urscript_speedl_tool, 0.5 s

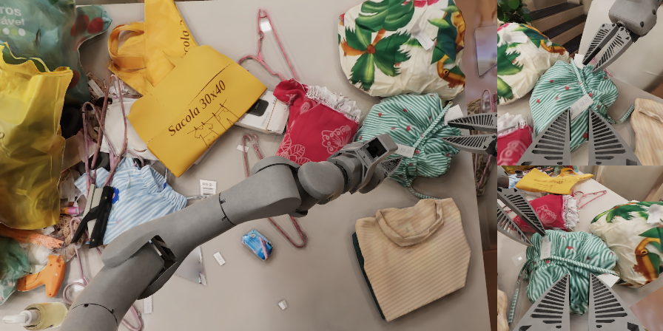R 370 974 313, -61 73 30, 44 0 90, 33. L 230 968 265, 60 71 37, 53 -1 -85, 31. Camera 1056, -9 97 24, 100 9 0

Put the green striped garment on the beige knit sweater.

speedl(in_tool([0.001, 0.000, -0.001, 0.00, 0.00, 0.00]), a=5) # right
rq_move(186) # right
speedl(in_tool([0.001, 0.002, -0.002, 0.00, 0.00, 0.00]), a=5) # left
rq_move(189) # left
